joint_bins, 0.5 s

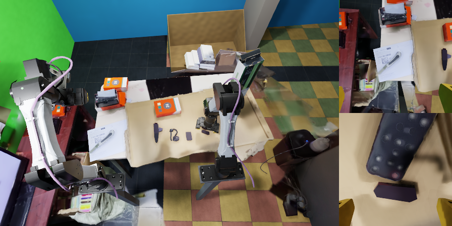R joints -1 130 51 -10 0 18, 295 -285 49, 1 1 -100, -33 -94 -1, 80. L joints 13 76 98 -84 5 11, 269 330 511, 48 3 -88, 2 -100 -2, 93. Camera -195 -36 1136, 50 -3 -86, -9 -100 -2

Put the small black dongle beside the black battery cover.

128 137 130 135 128 128 221 128 128 128 128 128 128 255
